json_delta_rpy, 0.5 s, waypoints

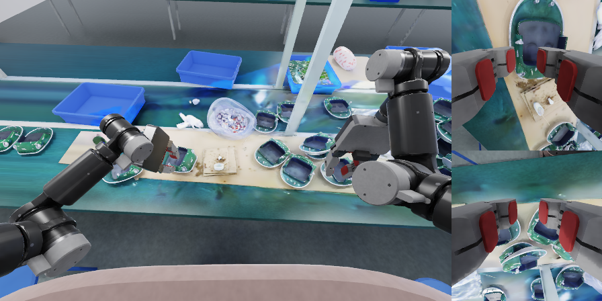R 451 -420 190, 1 0 -100, 17 98 0, 42. L 573 222 84, 36 -11 -93, 88 -30 38, 42. Base. Camera 77 1 808, 61 -2 -79, -1 -100 1

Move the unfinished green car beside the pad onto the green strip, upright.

{"right": {"position": {"x": 0.1, "y": 0.1, "z": -0.1}}, "left": {"position": {"x": 0.4, "y": 1.6, "z": -40.5}, "rotation": {"roll": -0.4, "pitch": 0.0, "yaw": -0.8}}, "base": {"forward": -0.1, "left": -0.1, "turn_left": 0.0}}
